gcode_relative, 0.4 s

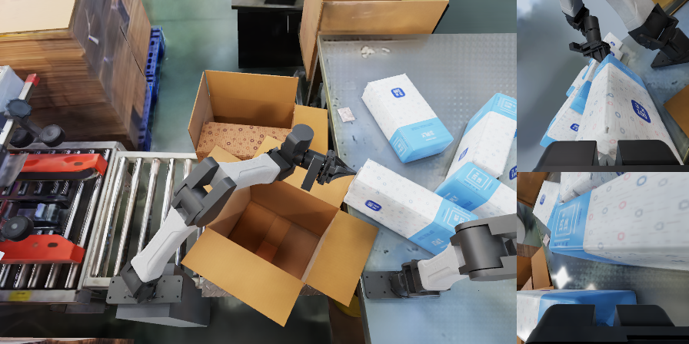R 99 -514 449, 75 12 -65, -46 -61 -64, 0. L 290 -233 449, -41 -91 -8, -54 31 -78, 0. Camera -122 46 1212, 48 -1 -88, -2 -100 0

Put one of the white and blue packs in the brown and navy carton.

T1 G91 G1 X7.0 Y27.6 Z7.8 A8.0 B-1.0 C-3.4 S0.0
T2 G91 G1 X-24.0 Y-11.8 Z8.0 A0.8 B3.8 C-2.8 S0.0
